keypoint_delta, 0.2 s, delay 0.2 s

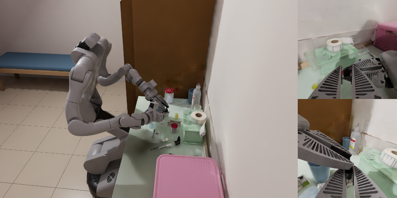R 124 975 1255, 59 37 71, 79 -10 -61, 20. L 117 936 1263, 71 49 -51, -58 -1 -82, 28. Camera 1122, 0 56 83, 100 0 0

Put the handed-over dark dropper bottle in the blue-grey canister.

R500500500509499493491501507 L506503497516501525483500479
